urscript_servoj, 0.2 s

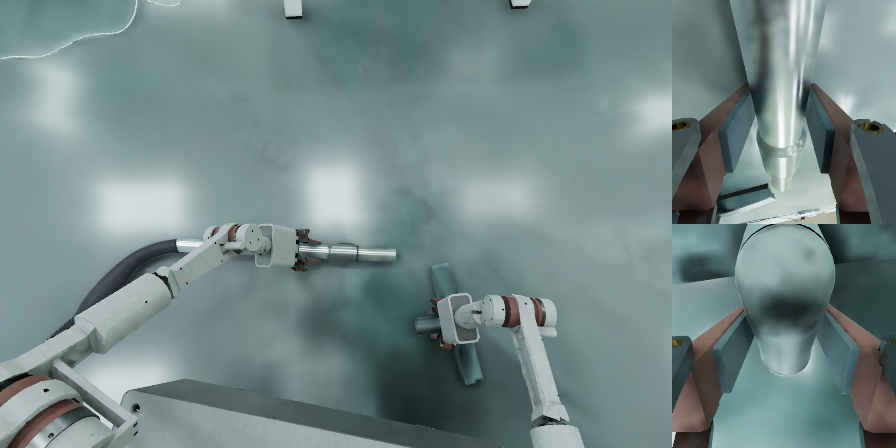R joints 117 -98 -91 -39 -6 67 80, 472 -194 39, 0 1 -100, -96 -29 0, 40. L joints -112 -103 105 -25 -32 31 -88, 591 109 23, 24 -47 -85, 97 14 19, 33. Torso joints 129. Base. Camera 375 33 934, 31 4 -95, 18 -98 2
servoj([2.0412, -1.7049, -1.5849, -0.6808, -0.1123, 1.1617, 1.3978]) # right
rq_move(123) # right
servoj([-1.9603, -1.7960, 1.8400, -0.4381, -0.5651, 0.5433, -1.5416]) # left
rq_move(148) # left
set_torso([0.129])
set_base([0.000, 0.000, 0.0000])

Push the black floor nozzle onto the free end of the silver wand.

servoj([2.0329, -1.7049, -1.5852, -0.7247, -0.1123, 1.2024, 1.3974]) # right
rq_move(255) # right
servoj([-1.9126, -1.7904, 1.8396, -0.5349, -0.5273, 0.5943, -1.5652]) # left
rq_move(255) # left
set_base([0.000, 0.000, -0.0001])
